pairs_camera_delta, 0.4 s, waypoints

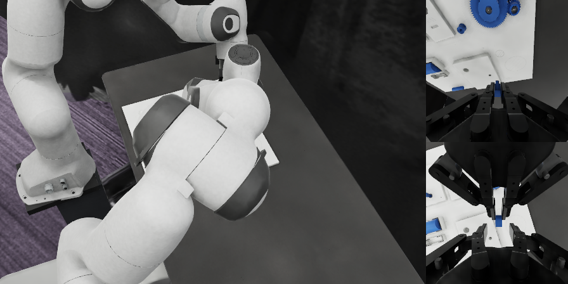R 64 -61 1315, -1 41 91, 100 -6 4, 40. L 61 -91 1338, 4 95 31, 100 -6 4, 11. Camera 1140, 0 -59 -80

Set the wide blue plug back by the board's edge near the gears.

R: position x=-1 y=+2 z=-1 rotation rx=-0.1 ry=-0.1 rz=-0.2 grip=-1 | L: position x=+0 y=+0 z=+0 rotation rx=+0.0 ry=+0.1 rz=+0.1 grip=-11
